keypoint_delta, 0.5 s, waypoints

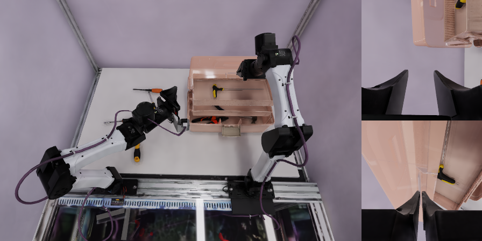R 246 618 613, 2 82 57, -2 57 -82, 5. L -29 623 507, 72 6 69, -3 100 -5, 45. Camera 944, -1 85 52, 100 1 0

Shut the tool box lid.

R499537438500505496500499504 L505519500496519494503511500
